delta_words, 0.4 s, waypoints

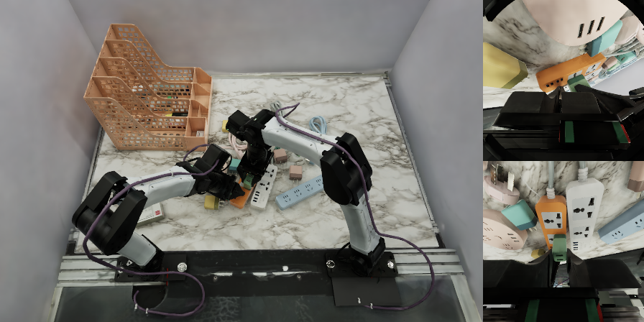R 26 879 437, -2 100 1, 89 2 -45, 26. L -7 901 402, 42 87 26, 43 -44 79, 0. Camera 948, 0 87 50, 100 0 0

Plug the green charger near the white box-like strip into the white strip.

R right 0 close 26 L down 12 away 1 tipaway 0
